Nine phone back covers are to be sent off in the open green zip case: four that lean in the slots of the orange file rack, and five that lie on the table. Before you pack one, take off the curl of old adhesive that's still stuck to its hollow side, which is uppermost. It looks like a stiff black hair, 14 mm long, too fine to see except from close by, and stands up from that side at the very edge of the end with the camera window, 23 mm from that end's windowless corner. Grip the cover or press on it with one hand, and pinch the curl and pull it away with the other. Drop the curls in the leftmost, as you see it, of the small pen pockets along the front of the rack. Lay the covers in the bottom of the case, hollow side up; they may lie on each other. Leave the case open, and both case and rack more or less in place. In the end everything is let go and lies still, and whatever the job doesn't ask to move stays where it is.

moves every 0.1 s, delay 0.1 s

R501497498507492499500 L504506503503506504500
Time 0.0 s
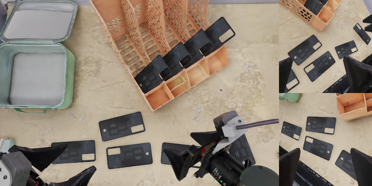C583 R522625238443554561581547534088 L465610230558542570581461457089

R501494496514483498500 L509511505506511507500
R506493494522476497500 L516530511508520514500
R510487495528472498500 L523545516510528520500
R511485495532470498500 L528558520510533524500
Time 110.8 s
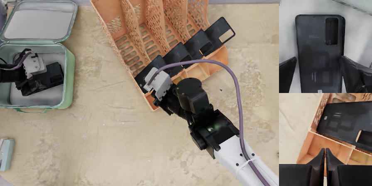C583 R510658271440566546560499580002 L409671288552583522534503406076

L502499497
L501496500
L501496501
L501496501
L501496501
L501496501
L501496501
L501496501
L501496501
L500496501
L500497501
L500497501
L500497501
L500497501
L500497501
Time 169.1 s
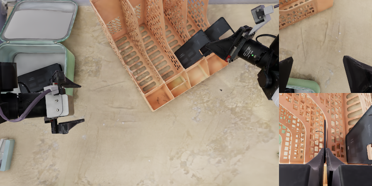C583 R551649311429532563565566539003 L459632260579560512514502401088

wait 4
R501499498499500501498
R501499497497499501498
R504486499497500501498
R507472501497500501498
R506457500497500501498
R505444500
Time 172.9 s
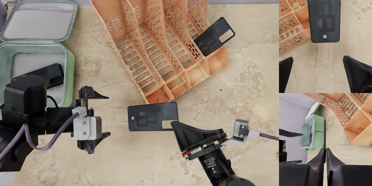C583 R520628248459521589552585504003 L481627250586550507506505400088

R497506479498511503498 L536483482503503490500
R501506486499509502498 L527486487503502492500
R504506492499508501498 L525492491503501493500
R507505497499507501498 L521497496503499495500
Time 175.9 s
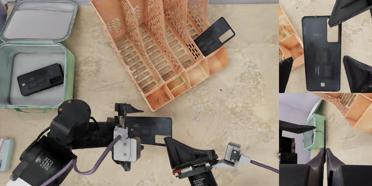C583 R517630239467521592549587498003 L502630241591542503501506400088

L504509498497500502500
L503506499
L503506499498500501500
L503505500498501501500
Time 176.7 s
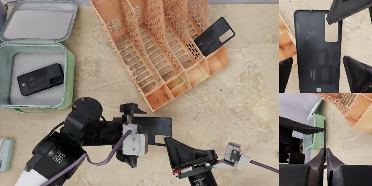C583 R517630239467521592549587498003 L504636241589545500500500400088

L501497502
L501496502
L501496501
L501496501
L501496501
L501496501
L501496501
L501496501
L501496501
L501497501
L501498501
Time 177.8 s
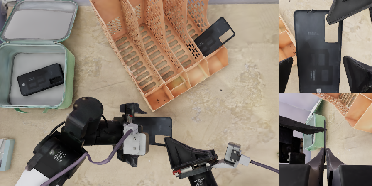C583 R517630239467521592549587498003 L505636241589545500500500400088

hold
hold
hold
hold
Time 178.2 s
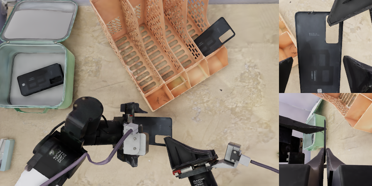C583 R517630239467521592549587498003 L505635241589545500500501400088

hold
L500500500500500500472
L500500500500500500472
L500500500500500500480
L500500500500500500485
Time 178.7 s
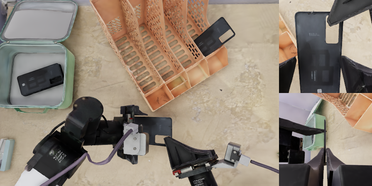C583 R517630239467521592549587498003 L505635241589545500500501400076

L500500500500500500485
L500500500500500500485
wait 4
R500500500500500500527
R500500500500500500527
R500500500500500500522
hold
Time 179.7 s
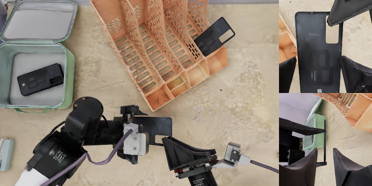C583 R517630239467521592549587498028 L505635241589545500500501400076

R501500501
R501500501
R501500501
R506497500501501502500
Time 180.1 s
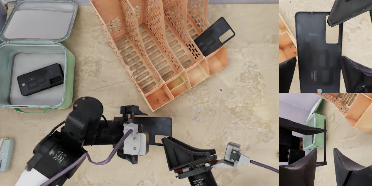C583 R517630239466521592549587498029 L505635241589545500500501400076

R511493499502502503500
R519487496505501505500
R525481494508500506500
R516484493514489496500
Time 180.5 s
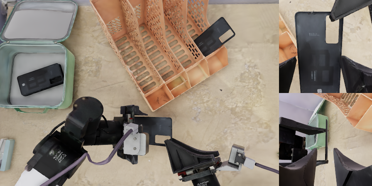C583 R520627238465517592545589501029 L505635241589545500500501400076

R503488492519477485500
R493492495525467471500
R488495496529460463500
R487493496533456460500
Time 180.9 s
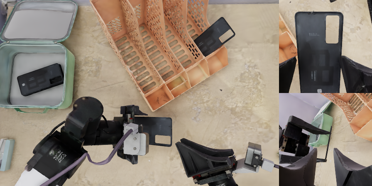C583 R525624238454508588552583520029 L505635241589545500500501400076

R486491494535453459500
R484485494536451459500
R485480494537450460500
R488480495536451461500
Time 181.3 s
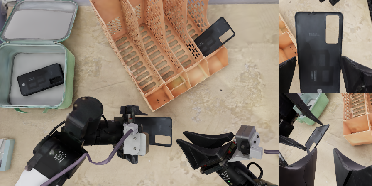C583 R524626241428513568564551557029 L505635241589545500500501400076

R492485495533453462500
R494488497530459466500
R496488498527464470500
R493490502522474478500
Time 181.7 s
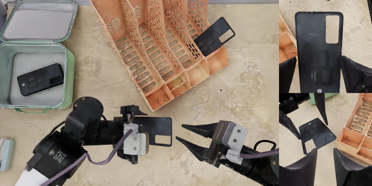C583 R521621243413526541545510589029 L505635241589545500500501400076

R491492507518482485500
R486502506511488491500
R481509505507492496500
R481510503504494498500
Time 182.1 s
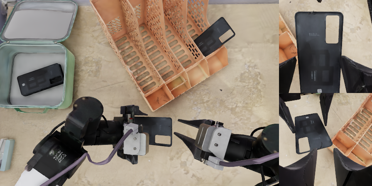C583 R518622245411535530529492595029 L505635241589545500500501400076

R485508504504496499500
R492504505504499499500
R496502505504500499500
R499500504504500500500
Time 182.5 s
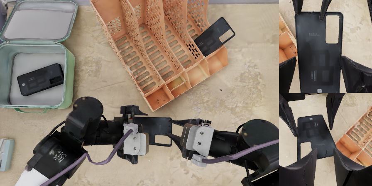C583 R514625245411536526525492596029 L505635241589545500500501400076

R499499504503500500500
R500500503503500500500
R500499503
R500500503
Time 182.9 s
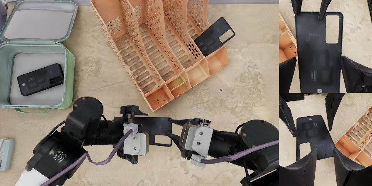C583 R514625245411536527525490596029 L505635241589545500500501400076

hold
hold
hold
hold
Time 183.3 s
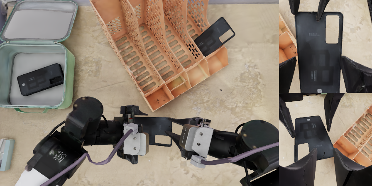C583 R514625246410535528525488596029 L505635241589545500500501400076

hold
hold
R500501500500500499472
R499502500500500498472
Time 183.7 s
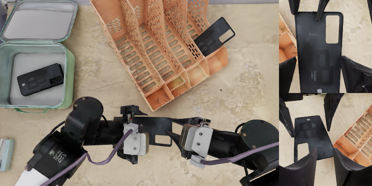C583 R514625246411535528525488596023 L505635241589545500500501400076

R499502500500500498483
hold
hold
L500499498
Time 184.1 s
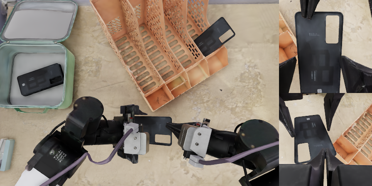C583 R513625246411536528525487596002 L505635241589545501500501400076

R499499499 L500499498
R499498499498501499500 L500499498
R496493499 L500499498
R494487499 L501498499
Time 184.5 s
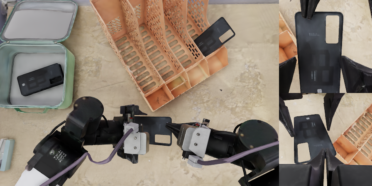C583 R513626246411537528525487596002 L505636241589546501500500400076

R492483498 L501498499
R491480496499499501500 L501498499
R499477494 L499499499500501500490
R509475494 L497501498500501501490
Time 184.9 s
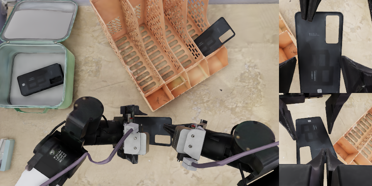C583 R511623245412539527524487596002 L505635241589545500500500400076

R514479504498506500500 L482506501499501505490
R515483513498510499500 L467510505498500508490
R508499526495515496500 L445511516498498511490
R502515536492519493500 L428512526498495513490
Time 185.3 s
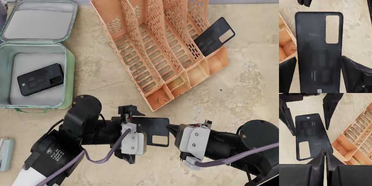C583 R514621246414541530527488595002 L501636242588547499499500400076

R497532544487523490500 L419514530497494514490
R495539546486525489500 L418518527495494515490
R492533546488524491500 L418520523494495516490
R492527546490523492500 L419520520493496516490
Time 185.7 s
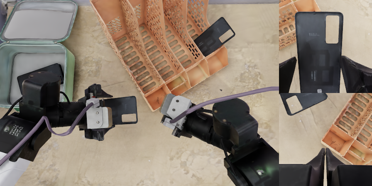C583 R513635257427557537543496590002 L478636256582556510511502401076

R491521542495519496500 L418518520493496516490
R490519536498515499500 L417519520493495517490
R493519525501510502500 L416519519492495517490
R493517521503507504500 L416519518491494517490
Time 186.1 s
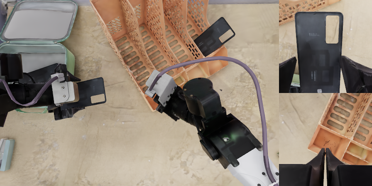C583 R511648267440568541556499583002 L454639269574565517520503402076

R495518516504505505500 L417518517491494516490
R497525510502504504500 L417518515490494516490
R499523505500503503500 L420517515490494515490
R499515505500503503500 L422517517491494514490
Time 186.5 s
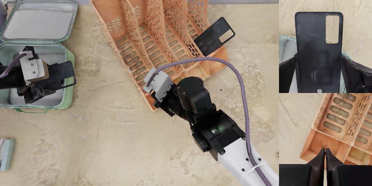C583 R510656269441568543558498581002 L430641281563574523529506404076

R499503506501503504500 L436526516494495512490
R498496506502503504500 L448535514496496510490
R498496505502502504500 L469550499494498507490
R499497504501502504500 L482558495494500505490
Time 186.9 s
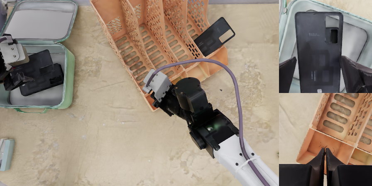C583 R510659270441568543558498581002 L411647290554580527535508407076

R500497504501502504500 L490557489494501503490
R499498503500502503500 L492553488494500502490
R498498501500502503500 L492541489495500502490
R499497501 L492534489494500502490
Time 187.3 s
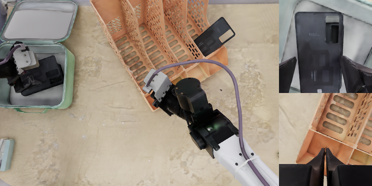C583 R510659270441567544559499581002 L410661290553581525534506406076

R499498501 L492525488494500502490
L493520487494500502490
R500498500 L493517485493500502490
L493515485493500502490
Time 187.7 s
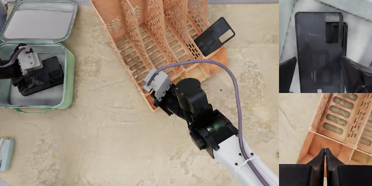C583 R510659270440566545560500580002 L410665291553581526534507406076

L494514485493500502490
L494514485493500502490
L495513485493500501490
L496511487494500500490
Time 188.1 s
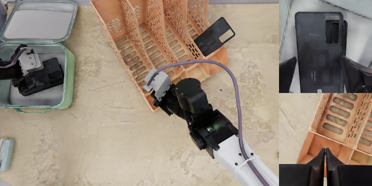C583 R510659270440566545560500580002 L409667289552582524534506406076

L497506491496500500490
L500502494
L502499497
R500498500 L502498499
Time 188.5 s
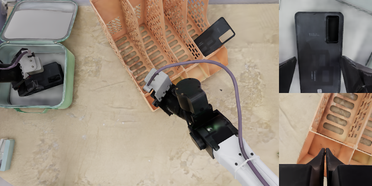C583 R509659270440566545560500580002 L408669287552583521534503406076

L502497500
R501498501 L502497502
L501497502
L501497502
L501497502
L501497502
L501497502
L501497502
L501497502
L501497502
L501497502
L501497502
L501497502
L501497502
L500497502
L500497502
R499499500500500500528 L500498501501500500514
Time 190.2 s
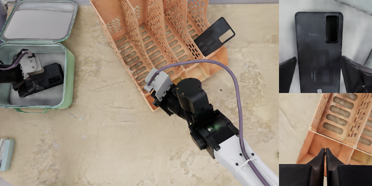C583 R510659270440566545560500580002 L408669286552583520534502406076

R499499500501500500528 L500498502501500500514
R499499501501500500523 L500498501501500500512
L500498501
L500498501
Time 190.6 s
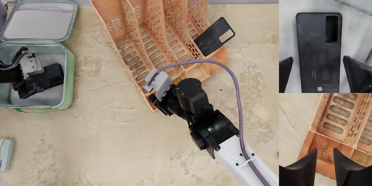C583 R510659270440566545560500580029 L408669286552583520534502406088

L500498501
L500498501
R500499499500500500500 L501496500500500500500
R501499497499500499500 L502494498499500499500
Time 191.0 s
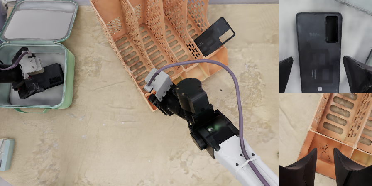C583 R510659270440566545560500580029 L408669286552583520534502406088

R502486493498500498500 L503478492497500498500
R503474489497500498500 L505463485494499497500
R502459494498499502500 L507444489497500497500
R501450502501499506500 L509431494500500498500
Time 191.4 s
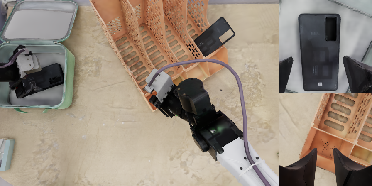C583 R511655269441568544560501580029 L408664286552583520534501406088

R513464510499501509500 L519440492503502496500
R526482516495504511500 L529457485502503493500
R531498516492505510500 L533478479499503492500
R532502518491505510500 L538491476497504491500
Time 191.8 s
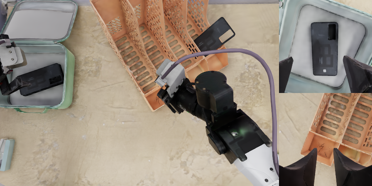C583 R515643273436561547562503579029 L412644287553581525532508406088

R527502517491504512500 L540497475496504490500
R525503517491503512500 L538499476497503490500
R528504521491505513500 L540495479499503490500
R528505523491505513500 L540492481501503490500
